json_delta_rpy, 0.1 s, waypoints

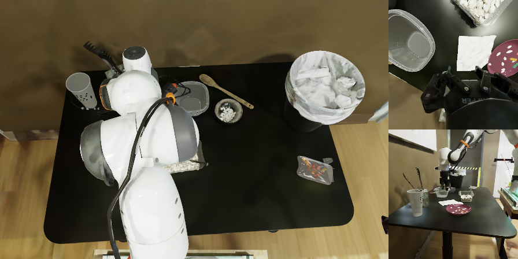R 634 136 120, 0 -1 -100, -74 67 0, 76. Camera 33 -48 1137, 45 0 -89, 1 -100 0

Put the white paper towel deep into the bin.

{"arm": {"position": {"x": -13.5, "y": -5.9, "z": -65.5}, "rotation": {"roll": 0.4, "pitch": -0.1, "yaw": 0.0}, "grip": 0.57}}
